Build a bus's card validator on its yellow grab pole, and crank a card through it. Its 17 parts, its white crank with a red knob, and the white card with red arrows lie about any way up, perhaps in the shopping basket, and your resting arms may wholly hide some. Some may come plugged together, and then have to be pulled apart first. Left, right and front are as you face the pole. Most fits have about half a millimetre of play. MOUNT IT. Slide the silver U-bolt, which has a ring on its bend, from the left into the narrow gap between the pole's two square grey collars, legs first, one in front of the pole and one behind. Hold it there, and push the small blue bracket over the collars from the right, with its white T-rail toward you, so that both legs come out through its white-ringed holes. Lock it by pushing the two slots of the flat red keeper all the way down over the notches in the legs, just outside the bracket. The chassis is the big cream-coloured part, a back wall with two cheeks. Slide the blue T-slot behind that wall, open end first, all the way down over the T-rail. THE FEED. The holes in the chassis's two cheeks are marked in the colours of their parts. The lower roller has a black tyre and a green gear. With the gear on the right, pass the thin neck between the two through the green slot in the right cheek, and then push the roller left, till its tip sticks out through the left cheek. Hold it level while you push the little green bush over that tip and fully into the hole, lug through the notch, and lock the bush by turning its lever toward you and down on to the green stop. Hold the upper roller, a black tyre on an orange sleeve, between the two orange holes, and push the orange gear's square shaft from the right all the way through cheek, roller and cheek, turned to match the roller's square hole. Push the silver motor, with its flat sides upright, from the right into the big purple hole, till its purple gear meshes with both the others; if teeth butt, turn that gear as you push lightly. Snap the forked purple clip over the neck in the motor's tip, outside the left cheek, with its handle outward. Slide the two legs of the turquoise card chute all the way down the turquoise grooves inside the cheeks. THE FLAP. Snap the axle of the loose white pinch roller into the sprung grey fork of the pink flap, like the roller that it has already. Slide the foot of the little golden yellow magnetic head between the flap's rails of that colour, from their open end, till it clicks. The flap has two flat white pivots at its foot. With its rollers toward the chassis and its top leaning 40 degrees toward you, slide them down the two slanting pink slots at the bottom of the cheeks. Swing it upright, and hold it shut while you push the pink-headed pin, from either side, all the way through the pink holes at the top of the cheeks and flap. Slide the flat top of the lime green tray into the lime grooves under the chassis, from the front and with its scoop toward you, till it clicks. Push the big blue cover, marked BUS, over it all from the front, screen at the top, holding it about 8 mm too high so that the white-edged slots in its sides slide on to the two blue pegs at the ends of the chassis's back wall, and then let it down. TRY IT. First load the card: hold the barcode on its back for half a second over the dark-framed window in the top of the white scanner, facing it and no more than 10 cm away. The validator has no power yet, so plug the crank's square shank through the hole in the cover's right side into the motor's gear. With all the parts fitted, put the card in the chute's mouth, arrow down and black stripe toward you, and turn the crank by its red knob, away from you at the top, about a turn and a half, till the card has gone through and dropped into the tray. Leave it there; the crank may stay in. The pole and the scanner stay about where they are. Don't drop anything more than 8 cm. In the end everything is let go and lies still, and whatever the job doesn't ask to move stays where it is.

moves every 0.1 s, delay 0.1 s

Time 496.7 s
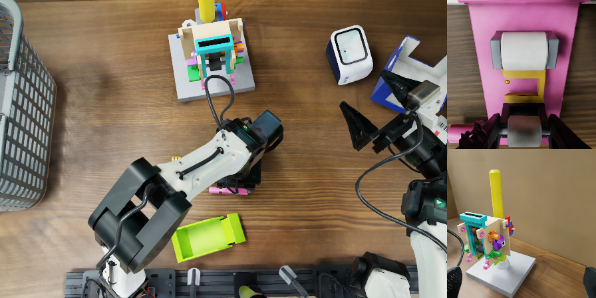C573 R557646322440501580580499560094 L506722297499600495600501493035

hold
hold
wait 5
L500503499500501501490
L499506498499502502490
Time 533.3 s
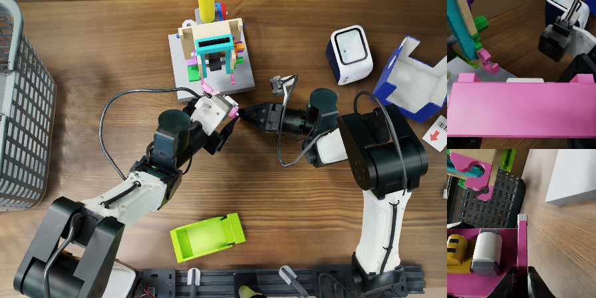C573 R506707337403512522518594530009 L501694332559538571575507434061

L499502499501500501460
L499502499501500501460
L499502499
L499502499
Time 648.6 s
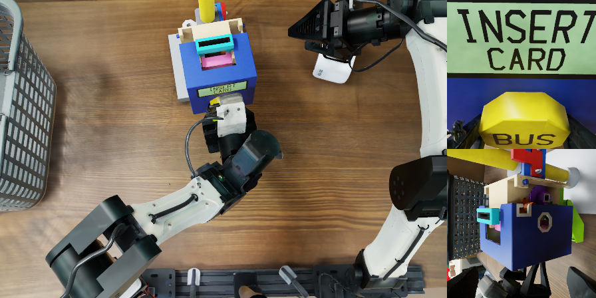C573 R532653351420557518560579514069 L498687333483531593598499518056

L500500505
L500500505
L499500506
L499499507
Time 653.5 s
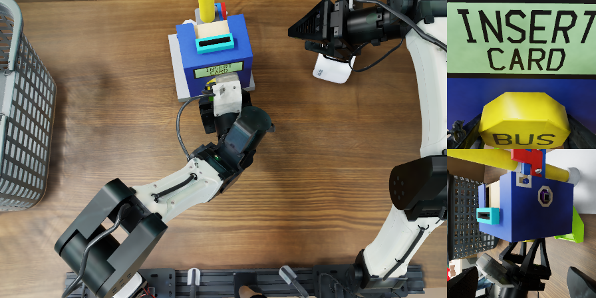C573 R532653351420557518560579514069 L497686343483532593598499519056

L501510498
L501510498
L500510498
L500509498
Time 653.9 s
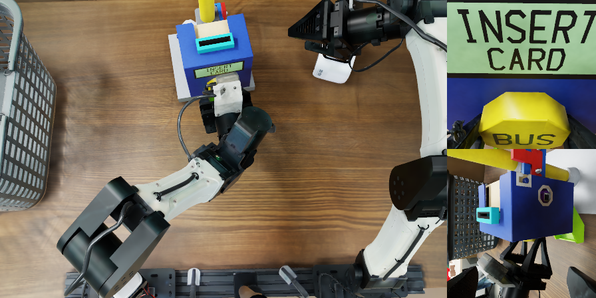C573 R532653351420557518560579514069 L497686343482531593598499519056

L500509497
L500509497
L500509497
L500509498
L500509497
L500509497
L500509497
L500509497
L500509498
L500509497
L501511496497502500490
L501513495496502501490
L501514494496502501490
L501515494495502501490
L501515494495502501490
L501514494496502501490
L501512495497502501490
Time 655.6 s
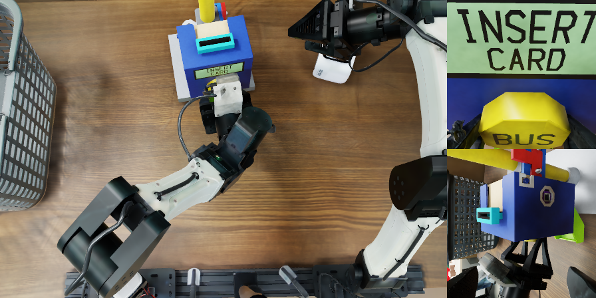C573 R532653351420557518560579514069 L497687343482532593598499519056

L501512495497502501490
L500509496497502501490
L499506497498501501490
L499504498
L499504498
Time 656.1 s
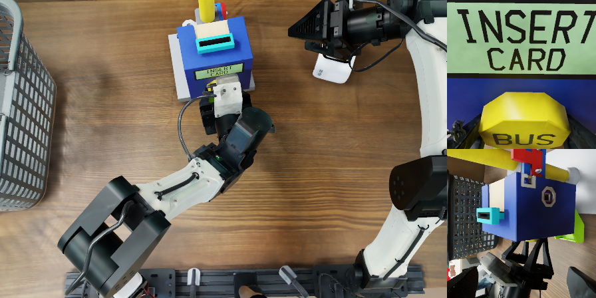C573 R532653351420557518560579514069 L497688343483533593598499519056

L499504498
L499504498
L499504498
L499504498
L499503498
L499503498
L499503498
L499503498
L499503498
L499503498
L499503498
L499503499
L499502499
L500502499
L500502499
L500502499
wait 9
R514507498502504495500 L500501501
R528514496503508491500
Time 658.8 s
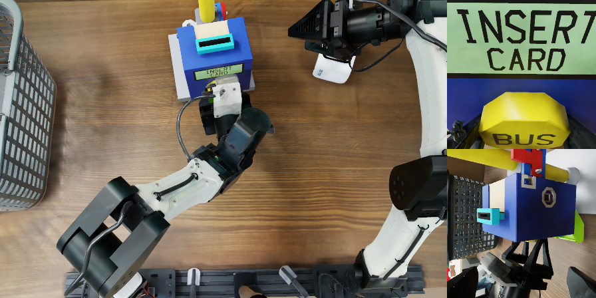C573 R532654351420557519560579515069 L497688343483533593598499518056

R528513494502508490500
R536509493504510488500 L501501501500500500514
R540510492506511486500 L501501501500500500514
R541513491505511486500 L501501501500500500512
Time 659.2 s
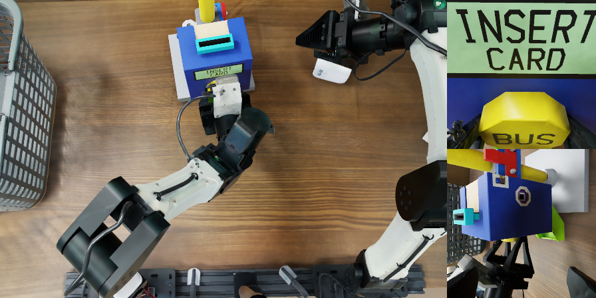C573 R540660350427564525568573511069 L497693342484537591599505515068

R543516490504512485511 L501485505505498495500
R544518489504512485511 L500477507507496494500
R543518489504512486505 L500478506507496494500
R544518488504513485500 L501478501506497494500
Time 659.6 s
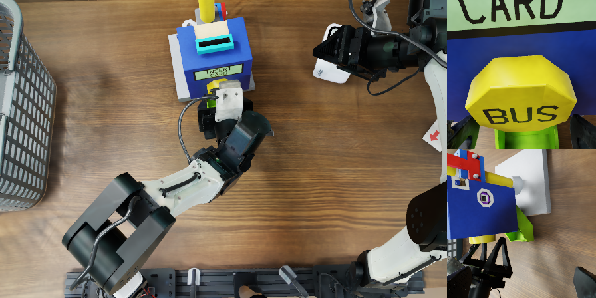C573 R551667347439571535577563505079 L497694342485538591599505514068

R545519487503513485500 L502477496505497495500
R543518486503513486500 L502479493505497496500
R544518486503514486500 L503481486504498497500
R545519485502514485500 L503483481503498497500
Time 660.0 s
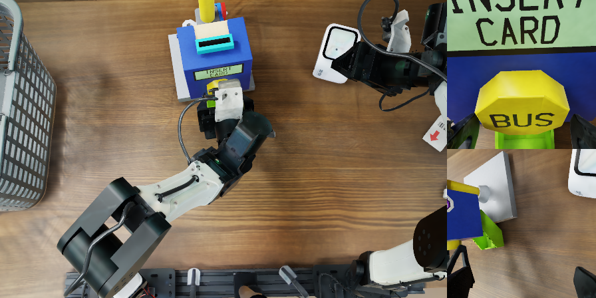C573 R563673344453576544584554498079 L498690340485535592599502516068

R543518485502514486500 L501485479502498498500
R544519484502515486500 L498490484501497498500
R545520483502516486500 L495497490501497499500
R542517483501515487500 L494500495501497499500
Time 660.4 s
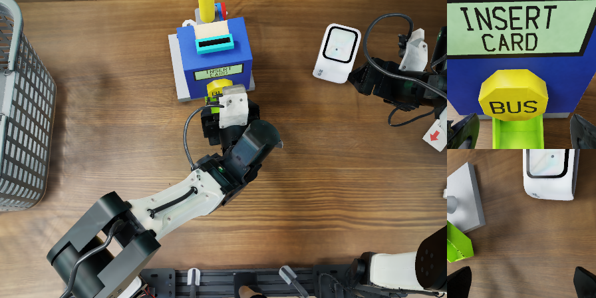C573 R574680341468580551589544488079 L500686336485535593599501516068

R543518482501516487500 L495500496
R545519482502517487500 L496500496
R542518482501516488500 L496500496
R543519482501517488500 L497500496
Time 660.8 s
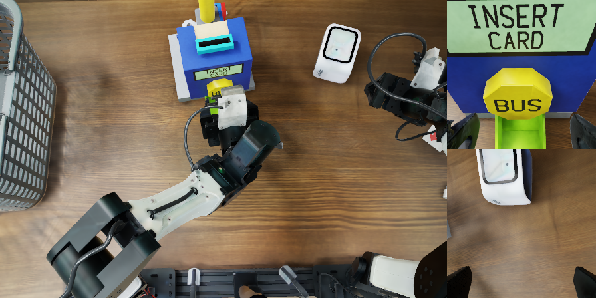C573 R586687337484581557591534477079 L499687335484534592599501517068

R543521482501517488500 L498499498
R542520481500517488500
R542522481500517488500
R543522482500517488500
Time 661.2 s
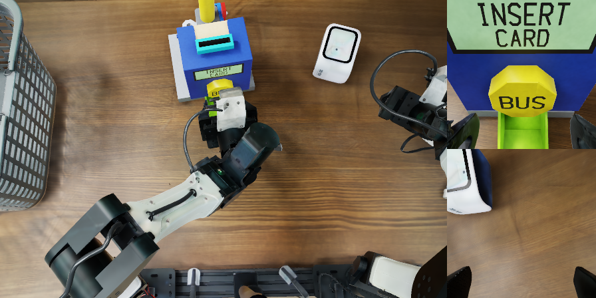C573 R596693334500580560591525467079 L498686335483534593598500518068

R542522481500517488500
R542523480499517488500
R543525478499517488500
R542525478499517488500
